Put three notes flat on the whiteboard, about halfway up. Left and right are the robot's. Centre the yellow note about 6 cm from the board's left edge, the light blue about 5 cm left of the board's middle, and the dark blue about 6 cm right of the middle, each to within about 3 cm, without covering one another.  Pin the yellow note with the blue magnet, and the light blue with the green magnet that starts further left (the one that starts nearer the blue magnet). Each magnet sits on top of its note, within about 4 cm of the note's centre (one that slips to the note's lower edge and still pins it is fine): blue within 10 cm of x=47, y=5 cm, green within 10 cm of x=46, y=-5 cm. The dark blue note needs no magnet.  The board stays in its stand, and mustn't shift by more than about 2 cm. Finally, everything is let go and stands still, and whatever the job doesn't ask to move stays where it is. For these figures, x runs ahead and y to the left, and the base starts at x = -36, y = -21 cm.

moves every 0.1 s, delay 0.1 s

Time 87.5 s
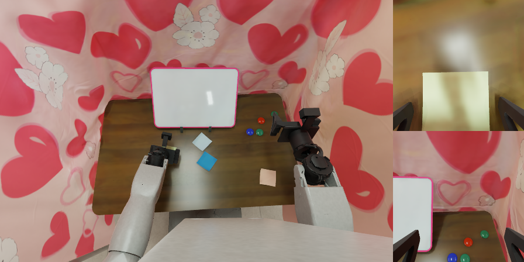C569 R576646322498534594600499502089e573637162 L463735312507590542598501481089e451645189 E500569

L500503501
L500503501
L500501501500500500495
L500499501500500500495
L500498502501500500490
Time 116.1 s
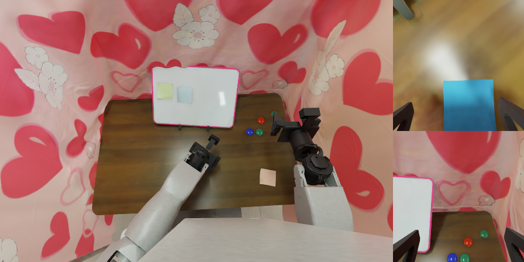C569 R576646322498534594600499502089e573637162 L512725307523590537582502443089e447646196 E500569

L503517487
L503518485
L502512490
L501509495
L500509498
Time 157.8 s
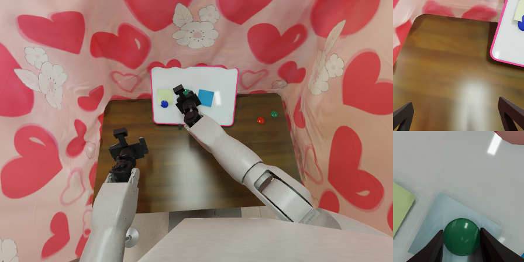C569 R485701378477541588588469537037e555639247 L430694312481566572596500526089e441637166 E500569

R496499503
R498499502
Re503497505
Re503497505
R501497502
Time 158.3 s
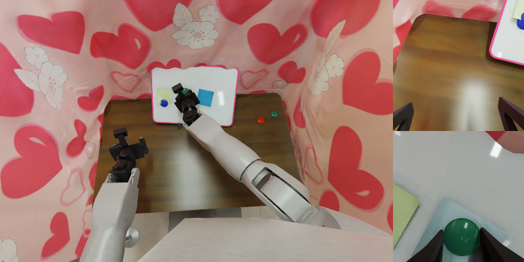C569 R483701379476541588588470537037e554638249 L430694312481566572596500526089e441637166 E500569

hold
hold
hold
hold
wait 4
R500499500501501500518
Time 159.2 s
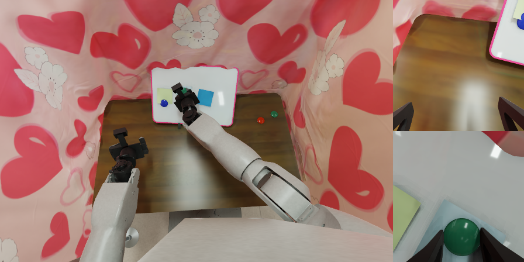C569 R483701379476540588588470537037e555638249 L430694312481566572596500526089e441637166 E500569

R500499500501501500518
R498499500500500500512
R498499500
hold
hold
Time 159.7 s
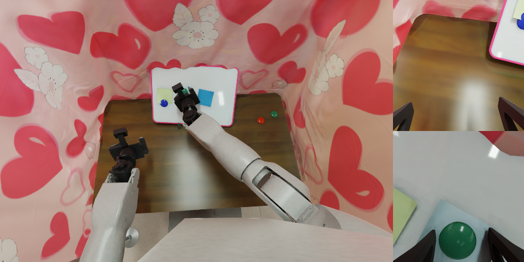C569 R484701379478540589588469536054e555638249 L430694312481566572596500526089e441637166 E500569

hold
R500491492
R500483483
R502475469
R509478457
R513483452
R513485453
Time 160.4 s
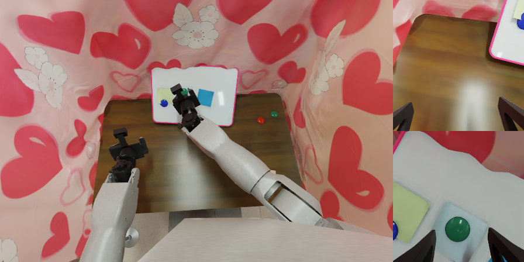C569 R484690371477539589589470535054e562642241 L430694312481566572596500526089e441637166 E500569

R510485462
R506485469
R503492483
R502496494
R501497500
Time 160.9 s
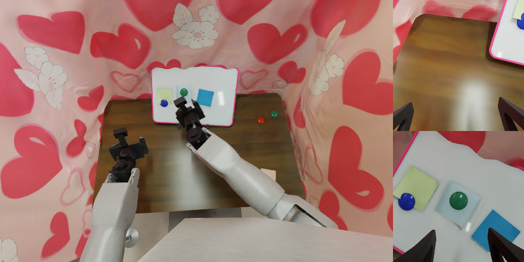C569 R488685353478540589588470536054e573646226 L430694312481566572596500526089e441637166 E500569

R500498500
R500498500
R500498500
R501498500
hold
R500498500
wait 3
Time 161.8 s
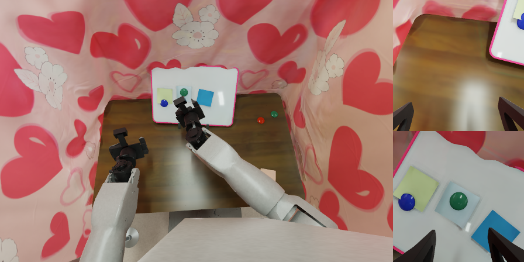C569 R488685353478540589588470536054e573646226 L430694312481566572596500526089e441637166 E500569

hold
hold
hold
hold
hold
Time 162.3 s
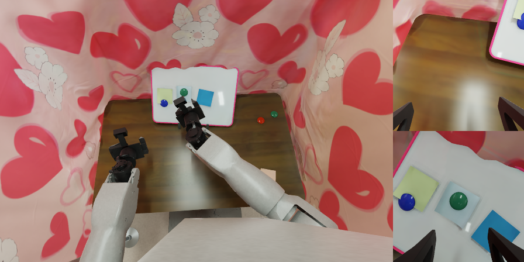C569 R488685353478540589588470536054e573646226 L430694312481566572596500526089e441637166 E500569

hold
hold
hold
hold
hold
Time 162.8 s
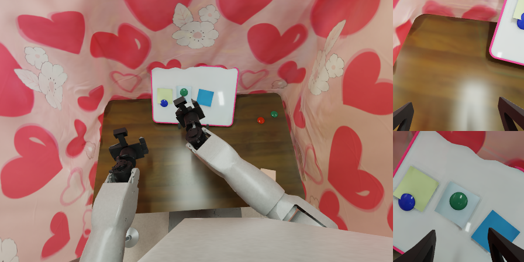C569 R488685353478540589588470536054e573646226 L430694312481566572596500526089e441637166 E500569

done
